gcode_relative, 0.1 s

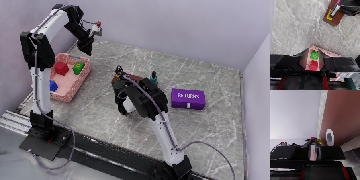R 415 78 79, 99 8 -9, -9 -2 -100, 13. L 452 290 161, 20 -50 -84, -93 -38 0, 39. Camera -211 -204 799, 59 21 -78, 33 -95 -1

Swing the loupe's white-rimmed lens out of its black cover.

T1 G91 G1 X0.0 Y-1.6 Z3.2 A-6.2 B-1.2 C0.2 S0.0
T2 G91 G1 X0.0 Y0.0 Z0.0 A0.0 B0.0 C0.0 S39.8
